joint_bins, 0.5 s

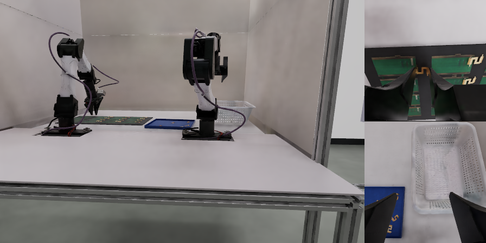R joints -11 34 47 -38 -6 -2, 233 -332 236, 90 -7 -43, -8 -100 0, 94. L joints 12 111 77 -35 7 13, 400 379 34, 38 -4 -93, -4 -100 3, 27. Camera -890 -273 226, 98 8 -18, 8 -100 0

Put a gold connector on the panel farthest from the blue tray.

128 128 128 128 128 128 253 129 128 128 128 129 128 54
